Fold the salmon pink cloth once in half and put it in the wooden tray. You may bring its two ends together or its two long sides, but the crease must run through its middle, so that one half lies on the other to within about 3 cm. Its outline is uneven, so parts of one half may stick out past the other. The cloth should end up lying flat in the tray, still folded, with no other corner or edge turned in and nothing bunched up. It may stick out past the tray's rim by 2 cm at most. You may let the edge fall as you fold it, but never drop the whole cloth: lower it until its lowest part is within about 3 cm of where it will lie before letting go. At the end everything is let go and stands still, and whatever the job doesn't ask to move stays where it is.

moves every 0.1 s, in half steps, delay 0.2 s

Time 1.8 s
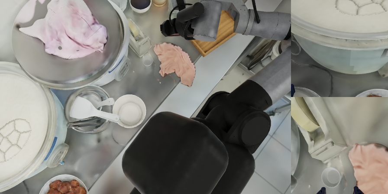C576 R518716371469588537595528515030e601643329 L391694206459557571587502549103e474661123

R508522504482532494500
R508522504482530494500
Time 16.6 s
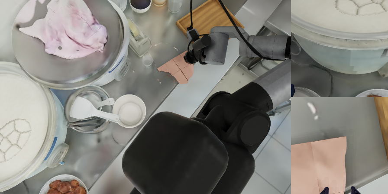C576 R550758363485594530590501543024e609654322 L391694206459557571587502549103e474661123

R499518508
R498514504
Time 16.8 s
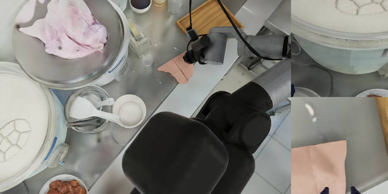C576 R550761364485594531590500543024e608655323 L391694206459557571587502549103e474661123

R500512503
R501512502
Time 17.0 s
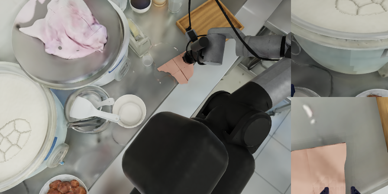C576 R550762365485594531590500543024e607656323 L391694206459557571587502549103e474661123

R501512502
R500510500
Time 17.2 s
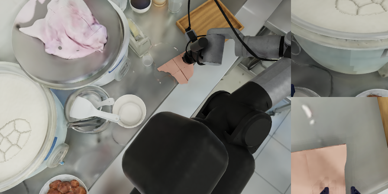C576 R550763365485594531590500543024e607657324 L391694206459557571587502549103e474661123

R500510500
R502508499
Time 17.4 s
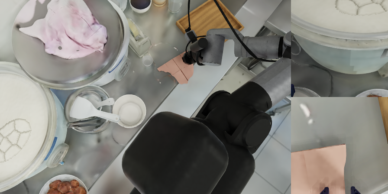C576 R550764365485594531590500543024e607658324 L391694206459557571587502549103e474661123

R502504499
hold
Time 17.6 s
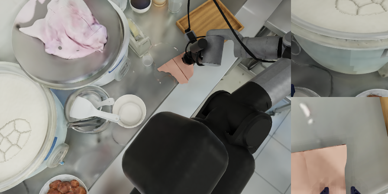C576 R550765365485594531590500543024e607658324 L391694206459557571587502549103e474661123

hold
hold
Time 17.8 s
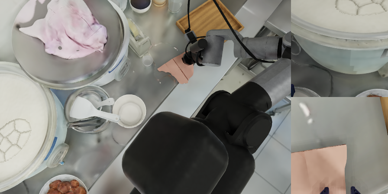C576 R550765365485594531590500543024e607659324 L391694206459557571587502549103e474661123

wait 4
R500500500500500500475
R500500500500500500475
R500500500500500500489
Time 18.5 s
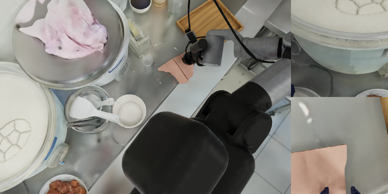C576 R550765365485594531590500543010e607659323 L391694206459557571587502549103e474661123

R500500500500500500491
R500500500500500500491
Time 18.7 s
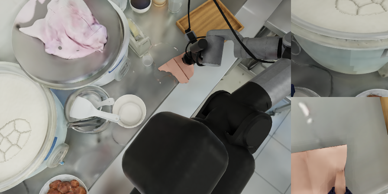C576 R550765365485594531590500543009e607659323 L391694206459557571587502549103e474661123

R500500500500500500491
hold
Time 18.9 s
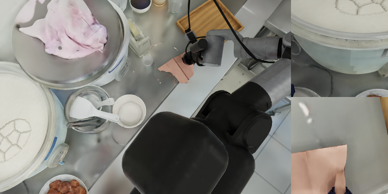C576 R550765365485594531590500543009e607659323 L391694206459557571587502549103e474661123

hold
hold
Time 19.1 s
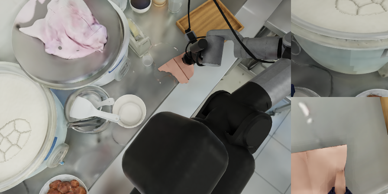C576 R550765365485594531590500543009e607659323 L391694206459557571587502549103e474661123

hold
hold
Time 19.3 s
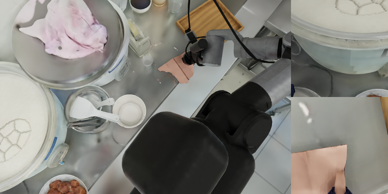C576 R550765365485594531590500543009e607659323 L391694206459557571587502549103e474661123

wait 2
R505474529
R511450560
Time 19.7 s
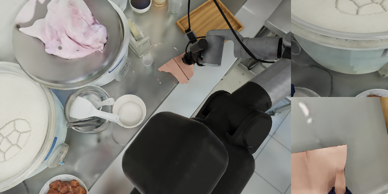C576 R550765365485594531590500543009e607658324 L391694206459557571587502549103e474661123

R514440583
R516446582
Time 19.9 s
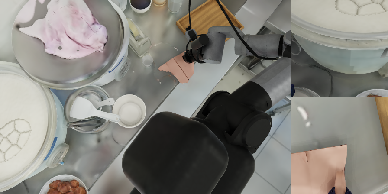C576 R551760370485594530590501543009e606654325 L391694206459557571587502549103e474661123

R516460579503498495491
R514474576507494492491
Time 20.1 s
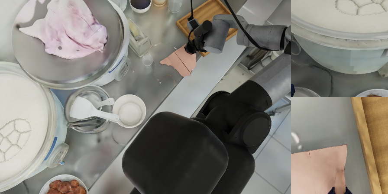C576 R552755378485594530590501543009e604650327 L391694206459557571587502549103e474661123

R509480564505494493491
R517486560505494493491
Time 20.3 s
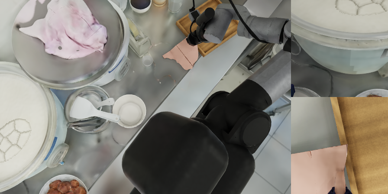C576 R554752385487594532589497545009e602648329 L391694206459557571587502549103e474661123

R523490568507492492491
R522492561505494493491
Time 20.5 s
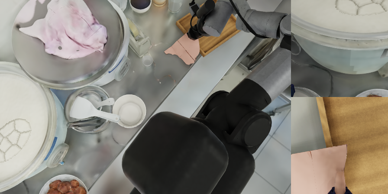C576 R556751391488594533588495547009e599646331 L391694206459557571587502549103e474661123

R533494555505500491491
R545498554507506489491
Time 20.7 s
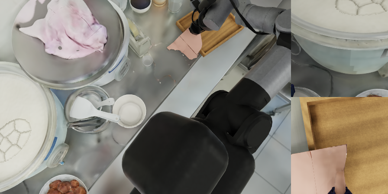C576 R558750398490594534587492549009e597646333 L391694206459557571587502549103e474661123

R541498546507504489491
R545502541507504489491
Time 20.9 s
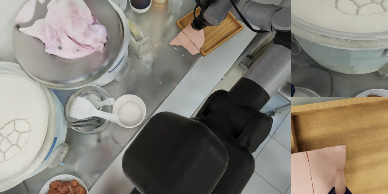C576 R563750403494593536587487547009e595647334 L391694206459557571587502549103e474661123

R550504542507506489491
R547504537505504491491
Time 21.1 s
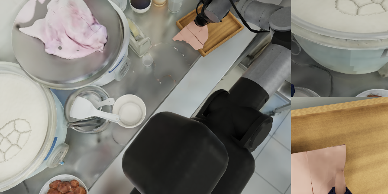C576 R569751409500592539587481545009e595650335 L391694206459557571587502549103e474661123

R545510538505504491491
R549516540505504491491
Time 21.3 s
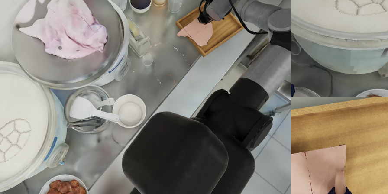C576 R573751411502591540587478544009e595652335 L391694206459557571587502549103e474661123

R539514530503504495491
R531514527505502496491
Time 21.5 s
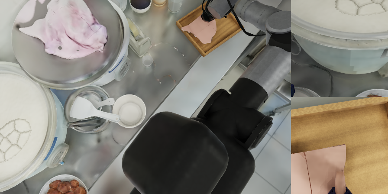C576 R578753415506591542587474542009e594656336 L391694206459557571587502549103e474661123

R527518525
R522520518502502499491
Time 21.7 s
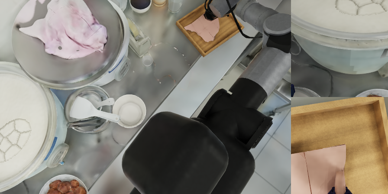C576 R582755418508590543587472541009e593659336 L391694206459557571587502549103e474661123

R517512515503504498491
R513510510
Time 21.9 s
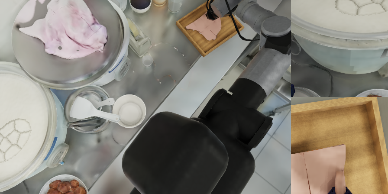C576 R584757420509590544587472541009e593662336 L391694206459557571587502549103e474661123

R510510510
R507510509
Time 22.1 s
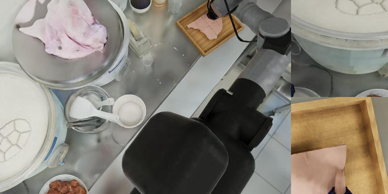C576 R585758421510589544587471540009e592664336 L391694206459557571587502549103e474661123

R505508506
R505506506
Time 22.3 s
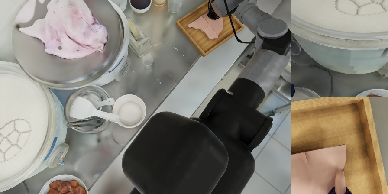C576 R586759422510589544587471540009e591666336 L391694206459557571587502549103e474661123

R505506506
R505506506
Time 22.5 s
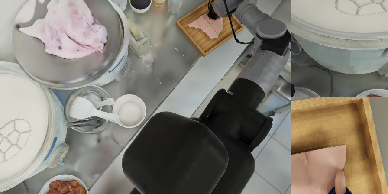C576 R587760422510589544587471540009e591667336 L391694206459557571587502549103e474661123

R505506506
R502502503
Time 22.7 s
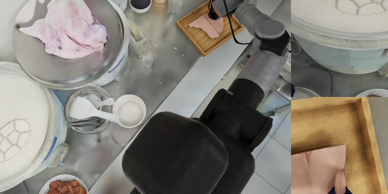C576 R588761423510589544587470540009e590668336 L391694206459557571587502549103e474661123

hold
hold
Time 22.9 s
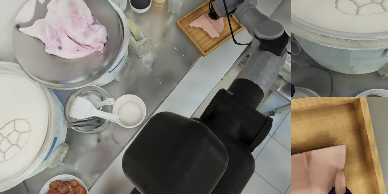C576 R588761423510589544587470540009e590668336 L391694206459557571587502549103e474661123

hold
hold
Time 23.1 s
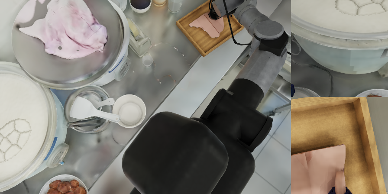C576 R588762423510589544587471540009e590668336 L391694206459557571587502549103e474661123

R498500501500498500517
R500500503500500500517
R501498502500500500512
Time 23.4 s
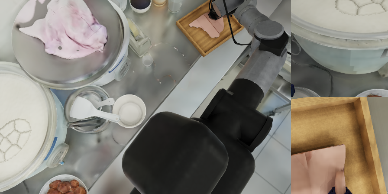C576 R588762423510589544587470540013e590668336 L391694206459557571587502549103e474661123

hold
hold
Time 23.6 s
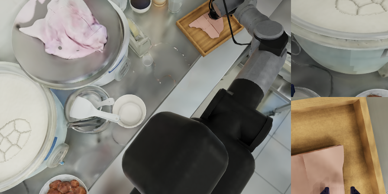C576 R588761423510589544587471540025e590668336 L391694206459557571587502549103e474661123

hold
hold
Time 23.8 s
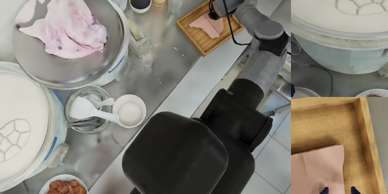C576 R588762423510589544587470540025e590668336 L391694206459557571587502549103e474661123

R496470485
R492440471
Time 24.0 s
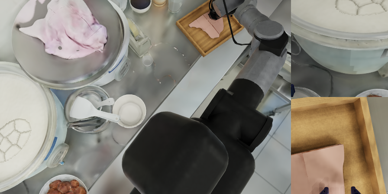C576 R588762423510589544587470540025e591667336 L391694206459557571587502549103e474661123

R490426462495496504500
R490430455491494507500
